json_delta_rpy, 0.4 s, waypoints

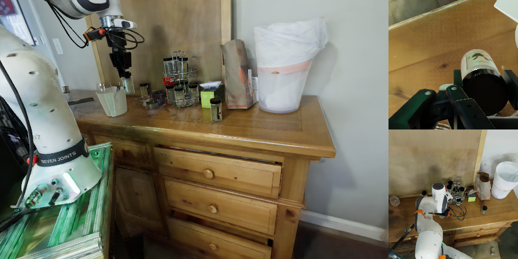R 207 317 195, -2 -2 -100, -47 88 -1, 44. Camera 228 -595 325, 25 86 -44, 94 -32 -10

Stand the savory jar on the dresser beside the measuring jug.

{"arm": {"position": {"x": -18.4, "y": -13.7, "z": -102.9}, "rotation": {"roll": 1.0, "pitch": -1.5, "yaw": -3.4}, "grip": 0.34}}
